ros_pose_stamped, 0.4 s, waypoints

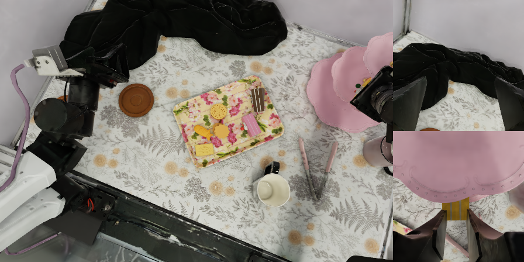R 491 -307 176, 62 -17 -77, -27 -96 -1, 24. L 351 299 258, 96 26 10, 20 -90 39, 86. Camera 153 2 765, 19 8 -98, 36 -93 0
right_pose: {position: {x: 0.4905, y: -0.3068, z: 0.1761}, orientation: {x: 0.931, y: -0.128, z: 0.338, w: 0.044}}
right_gripper: {position: 0.0237}
left_pose: {position: {x: 0.3515, y: 0.2990, z: 0.2579}, orientation: {x: 0.634, y: 0.217, z: 0.741, w: 0.050}}
left_gripper: {position: 0.0862}

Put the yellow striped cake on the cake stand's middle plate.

right_pose: {position: {x: 0.4935, y: -0.3071, z: 0.1644}, orientation: {x: 0.935, y: -0.120, z: 0.329, w: 0.045}}
right_gripper: {position: 0.0000}
